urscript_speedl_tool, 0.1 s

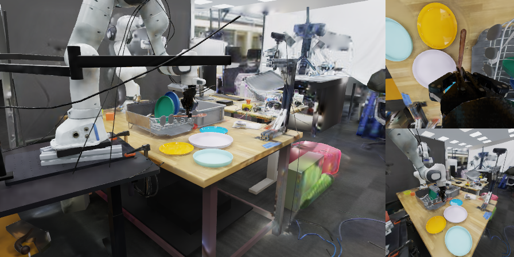R -22 330 1393, -1 100 1, -61 -2 79, 10. Camera 476, 0 28 96, 100 0 0

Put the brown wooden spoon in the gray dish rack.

speedl(in_tool([0.074, 0.068, -0.066, -0.01, 0.00, -0.71]), a=5)
rq_move(255)
